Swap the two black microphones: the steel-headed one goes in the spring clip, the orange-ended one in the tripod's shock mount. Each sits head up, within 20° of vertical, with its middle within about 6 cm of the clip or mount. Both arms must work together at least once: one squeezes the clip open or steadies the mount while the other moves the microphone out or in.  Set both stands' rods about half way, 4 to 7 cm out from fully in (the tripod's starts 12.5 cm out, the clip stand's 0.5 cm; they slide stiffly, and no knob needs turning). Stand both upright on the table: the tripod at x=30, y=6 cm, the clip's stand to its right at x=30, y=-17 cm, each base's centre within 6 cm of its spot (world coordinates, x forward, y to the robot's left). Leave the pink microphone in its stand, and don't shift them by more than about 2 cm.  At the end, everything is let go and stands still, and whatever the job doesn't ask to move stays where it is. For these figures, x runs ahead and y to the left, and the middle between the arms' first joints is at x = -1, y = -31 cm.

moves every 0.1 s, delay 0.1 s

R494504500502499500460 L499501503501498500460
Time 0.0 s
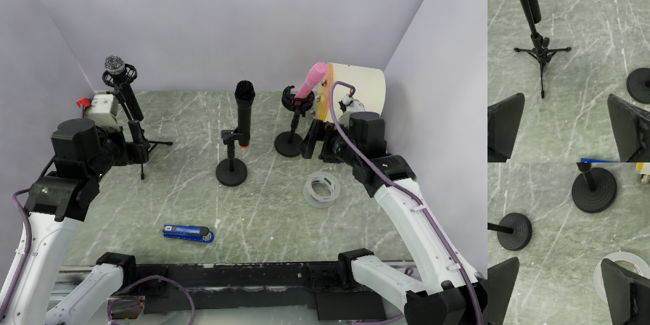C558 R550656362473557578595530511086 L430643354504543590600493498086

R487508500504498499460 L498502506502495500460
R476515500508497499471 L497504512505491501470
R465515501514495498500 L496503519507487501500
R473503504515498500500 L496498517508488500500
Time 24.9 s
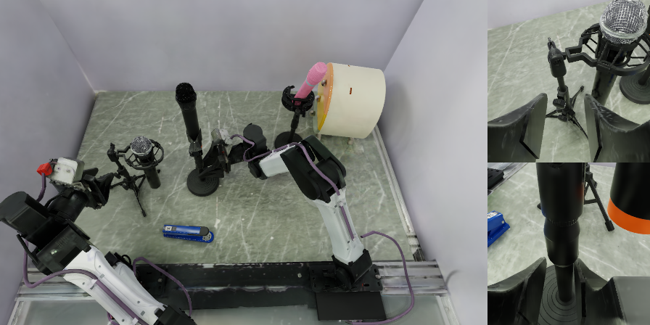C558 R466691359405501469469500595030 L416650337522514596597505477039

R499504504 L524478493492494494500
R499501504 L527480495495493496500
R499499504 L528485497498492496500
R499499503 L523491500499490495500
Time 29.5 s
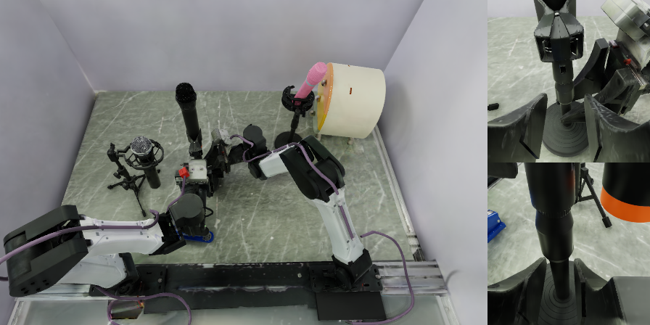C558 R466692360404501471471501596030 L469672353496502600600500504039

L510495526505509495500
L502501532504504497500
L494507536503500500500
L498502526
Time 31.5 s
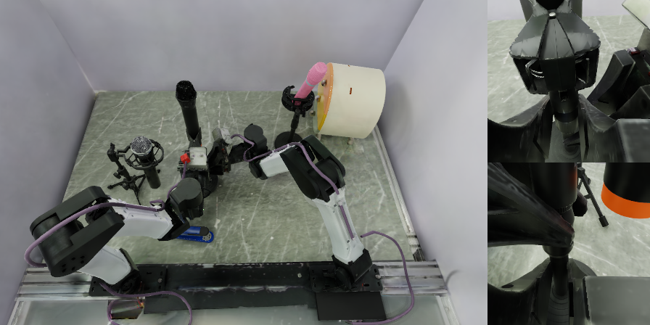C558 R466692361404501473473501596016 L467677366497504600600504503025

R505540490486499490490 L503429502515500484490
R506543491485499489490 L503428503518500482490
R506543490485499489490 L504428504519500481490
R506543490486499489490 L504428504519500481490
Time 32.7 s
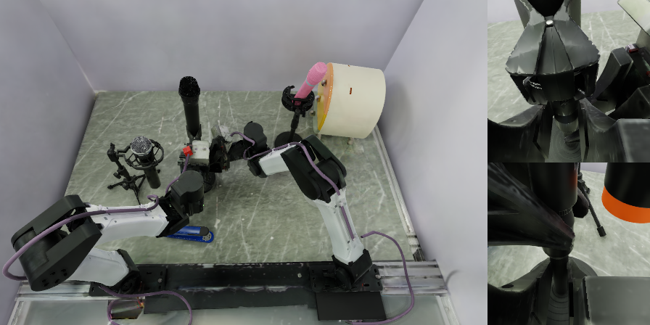C558 R465687361404498471471496596016 L467672366497507600600509502025

R511575485476500481490 L504449504517500479490
R512577485475500480490 L505451504517500478490
R512578485475500480490 L505453504517500479490
R512580484474500480490 L505455504516500479490
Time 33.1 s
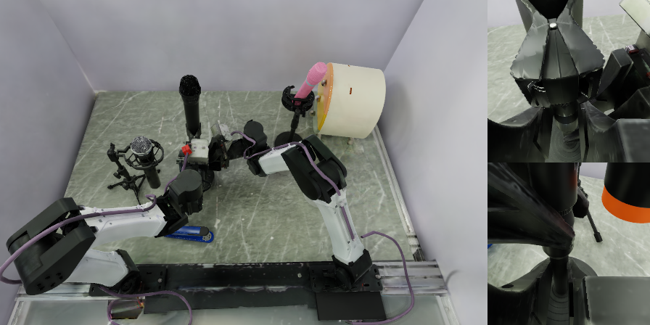C558 R465685361405498470471494595016 L467670366497506600600509503025

R513582484474501480490 L506457504516500480490
R513583484473501479490 L506458504516500480490
R513583484473500479490 L506458504516500480490
R513583483473500479490 L506458504516500480490
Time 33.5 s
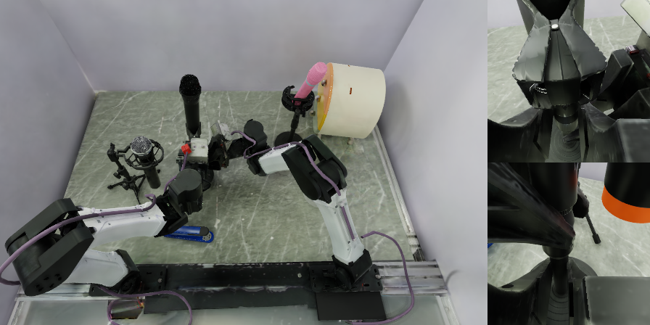C558 R465684362405498470471493595016 L467670366497506600600509503025

R513583483473500479490 L505458504516500480490
R513583483473501479490 L506459503516500480490
R513584483473501479490 L505459503516500480490
R513584483473500479490 L505459503516500480490
R500500500500500500490 L500500500500500500490
hold
R500503499
R500513499498500498490 L499507499
R500522499496500496490 L499517499
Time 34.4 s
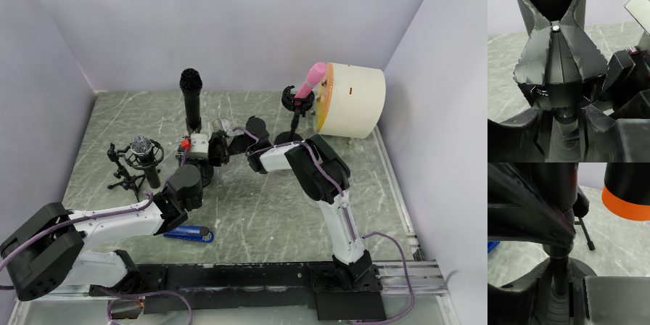C558 R465679362404496471472490595016 L467664366497504600600509503025

R500525499496500496490 L499519499
R500525498496500496490 L499518499
R501528498495500495490 L499521499500500498490
R501531497494500494490 L499523499500500497490
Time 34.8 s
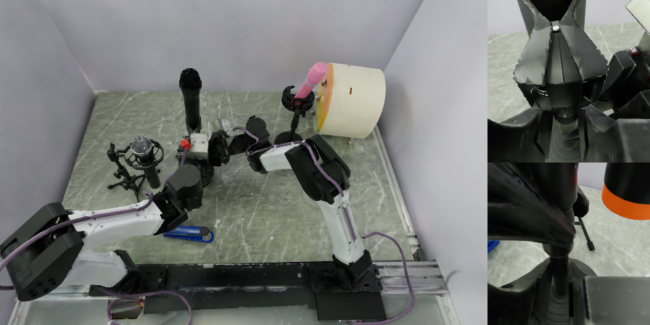C558 R465681362404496471471491595016 L467666366496505600600508503025

R502534496493500494490 L500525498502500496490
R503534495492501493490 L500524498504500495490
R504535494491501493490 L500525498505500494490
R504533493490501492490 L499522498505500494490
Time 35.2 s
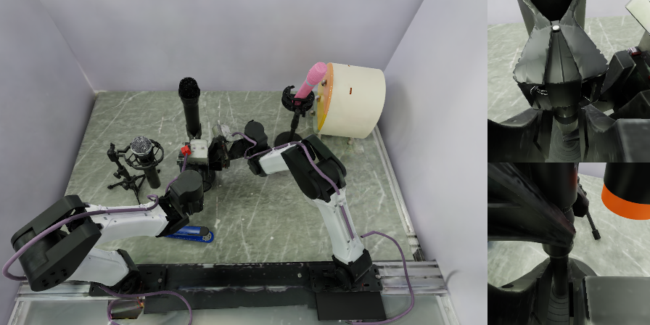C558 R466689362404499471471495596016 L467674366496505600600505504025

R503526493491500493490 L498515498505499494490
R502521494492500494490 L498510497506499495490
R502522493492500494490 L498512497505500495490
R502523492492499494490 L498512497503501496490
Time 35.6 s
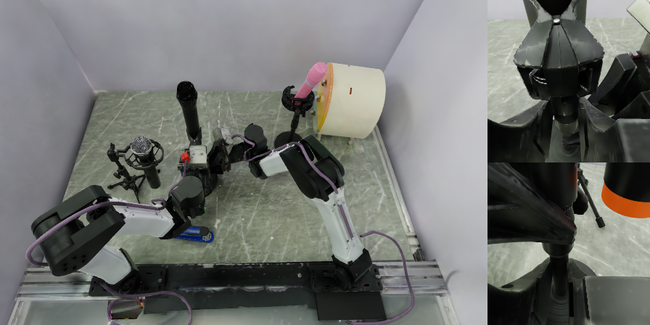C558 R466692362404500473473499596016 L467677367494501600600500506025

R502522491493499495490 L498512496501502498490
R502521491493498495490 L500512495500503498490
R502521491493498495490 L501512495500503498514
R502522491493498495490 L501512495500503498511
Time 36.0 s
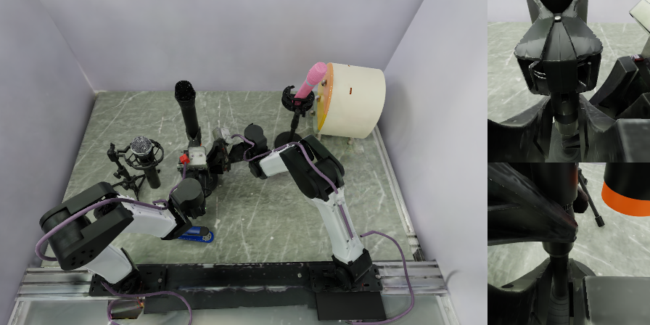C558 R466692362404500473473499596016 L467677367493499600600499507025

R502522491493498495490 L500512495499503499510
R502521491494498495490 L498530494492503510500
R502521491494498495490 L498535495490503514500
R502521491494498495490 L498535495489502514500
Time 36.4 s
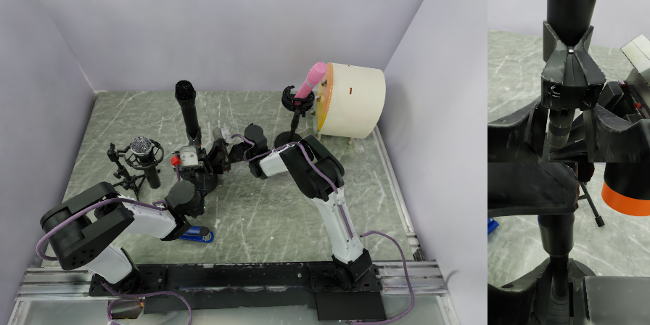C558 R466692362404500473473499596016 L467670367493490599598483506035

R502520491494498495490 L498532496489502515500
R502520491494498495490 L499527497489502515500
R502520491494498495490 L499524498489501514500
R502520491494498495490 L499519498490501513500
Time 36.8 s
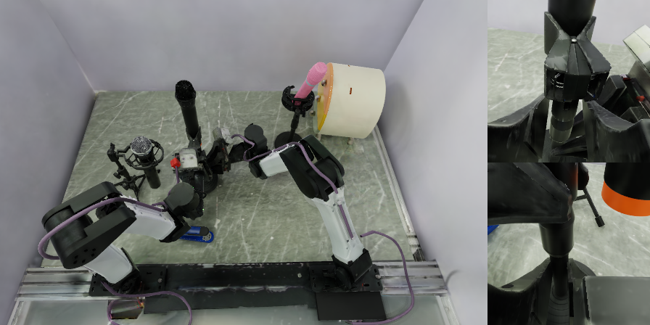C558 R466692362404500473473499596016 L467673366494492599599486505035

R502520491494498495490 L498514498491501512500
R502520491494498495490 L498511499492500511500
R502520491494498495490 L498511499492500510500
R502520491494498495490 L499514499492500511500
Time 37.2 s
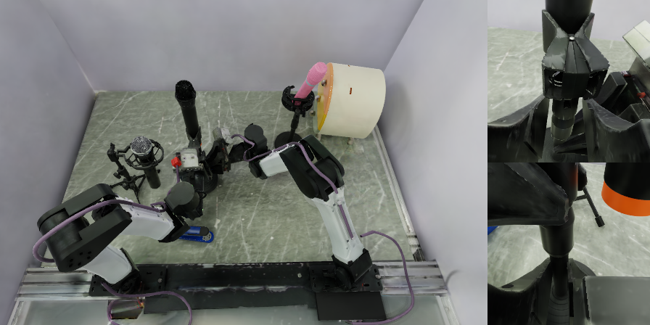C558 R466692362404500473473499596016 L467672366495493600599488504035

R502520491494498495490 L499515499492500510500
R502520491494498495490 L499514499493500510500
R502520491494498495490 L499513500493500509500
R502520491494498495490 L499512500494500509500
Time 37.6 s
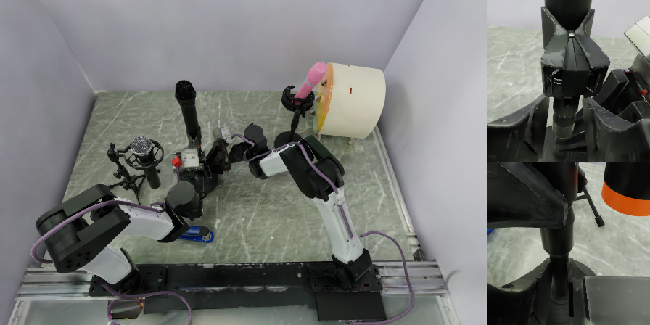C558 R466692362404500473473499596016 L467673366495495600599490505035

R502520491494498495490 L500512500494500508500
R502520491494498495490 L501511500495500507500
R502520491494498495490 L500510500496500506500
R502520491494498495490 L499507500497500505500
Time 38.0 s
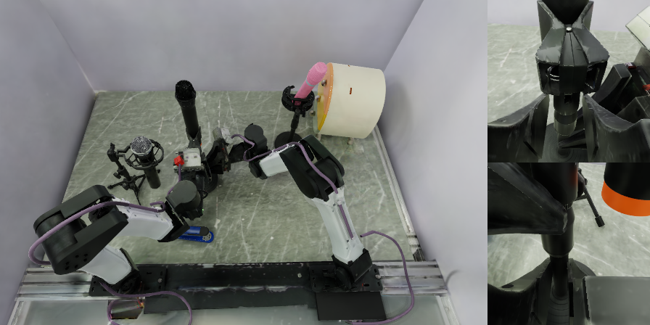C558 R466692362404500473473499596016 L467675366495497600600494505035

R502520491494498495490 L499505500498500503500
R502520491494498495490 L500503500
R502520491494498495490
R502520491494498495490
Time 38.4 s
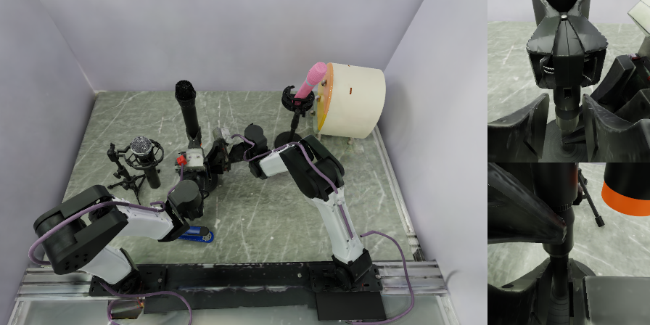C558 R466692362404500473473499596016 L467676366495499600600497505035

R500500500500500500490 L500500500500500500500
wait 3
L500496502
L500492503
L500489504
L499487505501500500500
L498492504
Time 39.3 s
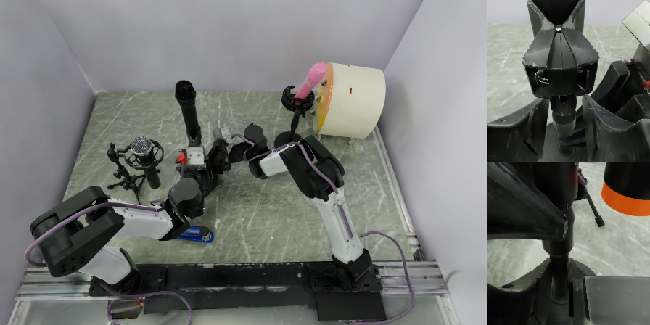C558 R466692362404500473473499596016 L467673366496499600600496504035

R500502499 L498498503
L498501501
L498501501
L498500501
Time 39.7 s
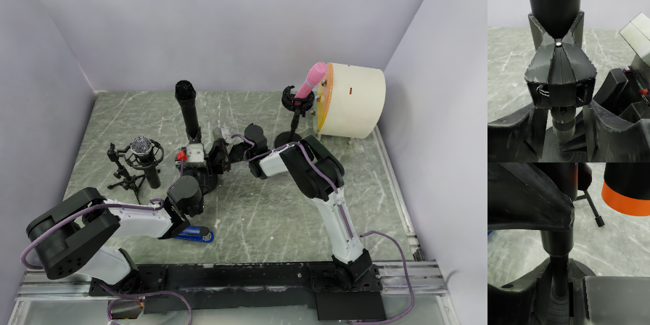C558 R466692362404500473473499596016 L467673367496499600600497504035

R500502499 L498500501
L498500501
hold
hold
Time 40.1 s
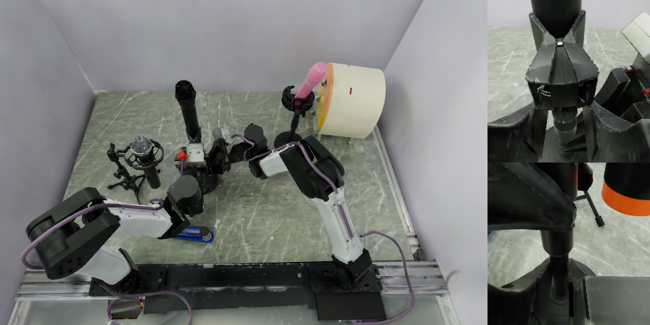C558 R466692362404500473473499596016 L467673367496499600600498504035

hold
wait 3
L500499500500500500465
L500499500500500500465
L500499500500500500478
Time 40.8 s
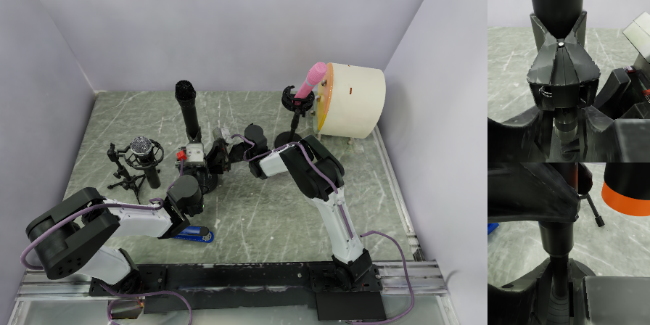C558 R466692362404500473473499596016 L467673367496499600600498504024

L500499500500500500478
L500499500500500500478
R501509498497500497490 L502484502505500495490
R502516496494500496490 L505469504510501490490
R502517496494500495490 L505467504511500489490
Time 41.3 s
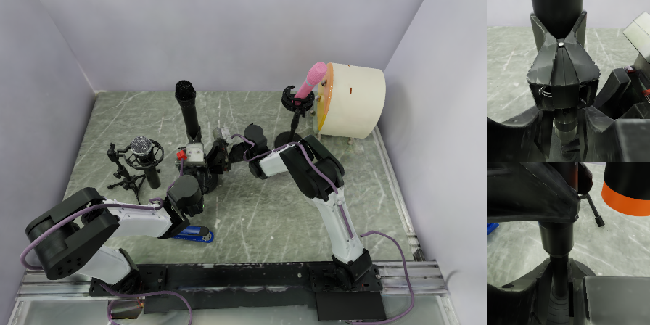C558 R466692362404500473473499596016 L467673367496499600600498504024

R504531493489499492490 L504453503510500489490
R507545490484499488490 L504439503510500490490
R508551489481499487490 L504440503510500490490
R509559487479500485490 L503441503512500488490
R509558488479500485490 L503443503514500486490
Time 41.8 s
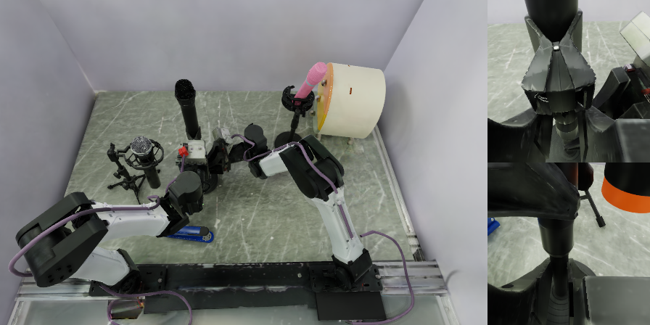C558 R466692362404500472472499596016 L467672367496504600600502504024

R509558488479501485490 L504444504515500486490
R509558488479501484490 L504444504516499486490
R509558488479501484490 L504444504516499486490
R509558488479501484490 L504445504516499486490
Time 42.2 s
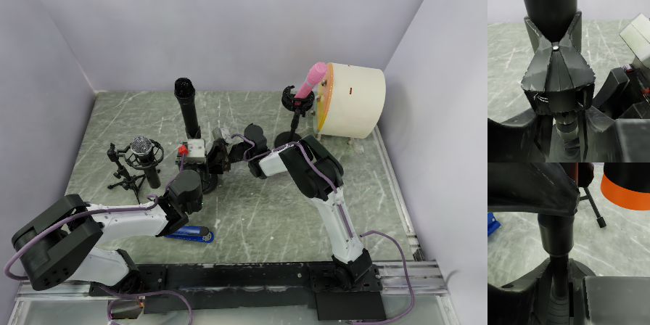C558 R466692362404500472472499596016 L467671367497505600600502503024

R509558488479501484490 L504447504516499486490
R509558488479501484490 L504451504515499486490
R509558488479501484490 L503456504515499486490
R509558487479501484490 L500469502508499492490
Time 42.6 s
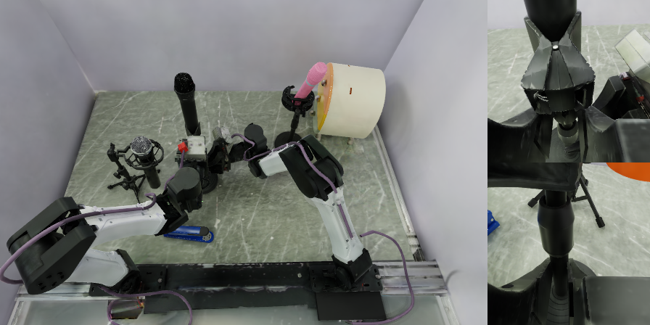C558 R466692363404500472472499596016 L467667368497503600600503503024

R509559486479500484490 L497483499502499498490
R508552487481500486490 L496501498496499503490
R507546488484500488490 L495522496492499508490
R507544489484500488490 L494534496490499510490
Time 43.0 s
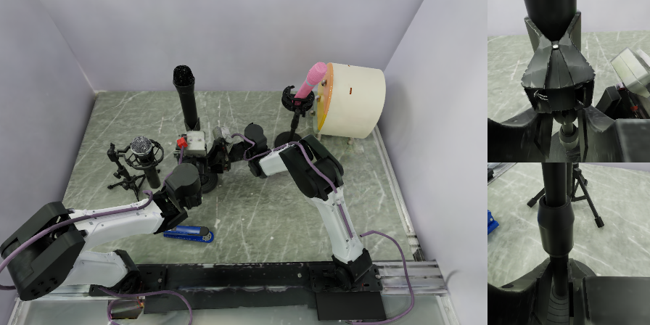C558 R466692363404500472472499596016 L467663368497503600600503503024

R505531492489501492490 L494538496490499511516
R503517495495501496490 L493541496489499512516
R501510496497501498490 L495538482491499511515
R501503496501500500490 L495538469492499508500
